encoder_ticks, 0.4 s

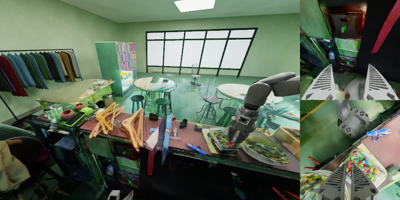R joints 63 -68 -159 -86 1 32 59, 323 -463 93, 0 0 -100, 76 64 0, 18. L joints 111 0 4 -96 1 6 3, 213 204 -232, 76 0 -65, -1 -100 -1, 119. Base. Camera -106 27 597, 89 0 -46, 0 -100 0
2764,1272,241,1070,2057,2409,2723,18,3315,2047,2088,952,2062,2114,2086,119,0,0,2048

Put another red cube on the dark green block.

2752,1274,243,1073,2053,2406,2712,19,3315,2047,2088,952,2062,2114,2086,119,0,0,2048
